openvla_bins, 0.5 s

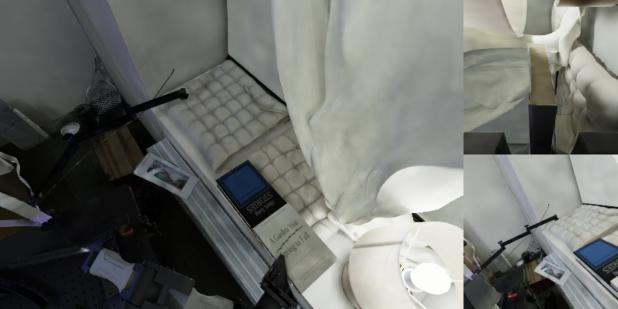R 135 295 701, 64 -68 34, 2 46 89, 21. Camera 891, 0 -50 -87

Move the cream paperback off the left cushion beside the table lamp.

135 139 128 127 128 129 0
